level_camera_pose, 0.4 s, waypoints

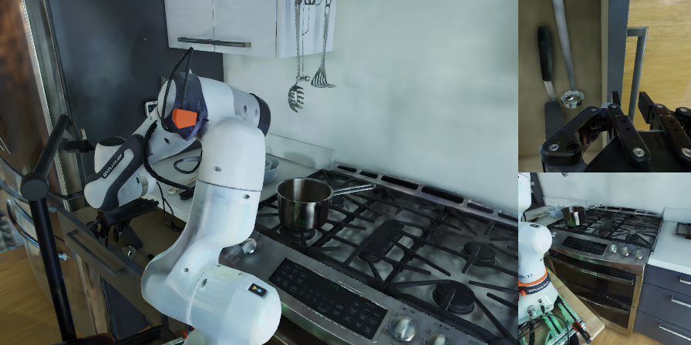R -456 645 935, -21 97 10, -67 -7 -74, 30. Camera 645, 0 41 91, 100 0 0
R386661484479597510433493426030

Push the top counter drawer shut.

R381666474487599511434500424030
